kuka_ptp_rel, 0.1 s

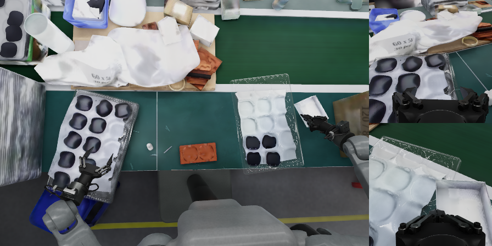R joints 35 -11 -96 96 59 -20 -24, 414 -506 90, 52 22 -82, 44 -90 4, 2. L joints 108 -61 -87 -115 -19 28 60, 289 460 188, 74 -29 -61, -37 -93 -1, 89. Camera 322 153 1128, 8 -6 -100, -5 -100 5

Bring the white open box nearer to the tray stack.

R: PTP_REL {A1 -0.22, A2 0.38, A3 -0.03, A4 1.24, A5 -0.86, A6 0.10, A7 -0.04}
R: GRIP(0.0)
